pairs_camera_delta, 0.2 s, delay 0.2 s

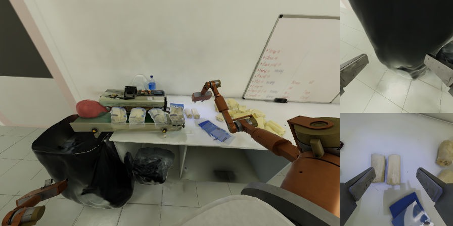R 275 -110 1059, 1 32 95, 99 -12 3, 61. L -700 439 686, -33 13 93, 91 -20 35, 84. Base. Head -23 34. Camera 691, 3 -82 -57

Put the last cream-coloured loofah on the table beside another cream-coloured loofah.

done
